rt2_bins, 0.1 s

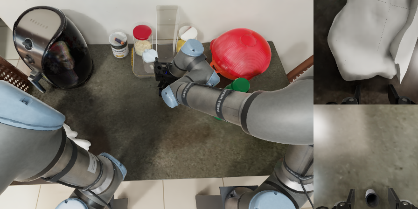R 530 9 42, -4 37 -93, 100 9 -1, 52. L 331 566 17, 0 0 -100, -98 17 0, 43. Camera 59 54 858, 43 -2 -90, -4 -100 1

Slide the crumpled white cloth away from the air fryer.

0 128 128 128 128 128 128 101 127 115 128 128 128 128 131
